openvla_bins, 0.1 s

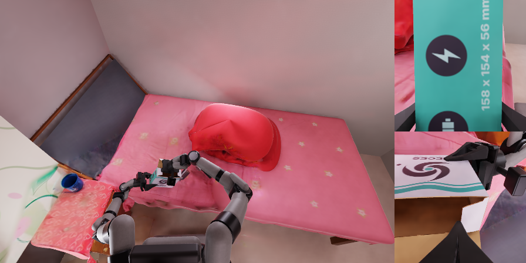R -199 231 1076, -60 43 68, -80 -24 -55, 0. L -268 316 1171, 99 -7 14, 14 79 -60, 56. Camera 1214, 2 -62 -79

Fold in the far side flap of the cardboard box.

137 125 126 131 128 130 0 128 128 128 128 128 128 148
